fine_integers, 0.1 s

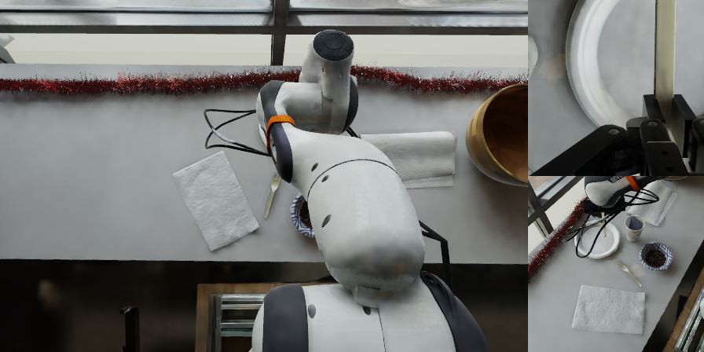R 583 -39 148, 1 0 -100, 78 63 0, 12. Camera 265 83 940, 19 0 -98, -1 -100 0
58308,-3873,14772,13439,28277,2,1193

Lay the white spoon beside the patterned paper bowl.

53617,-6346,19390,12260,28920,21,0
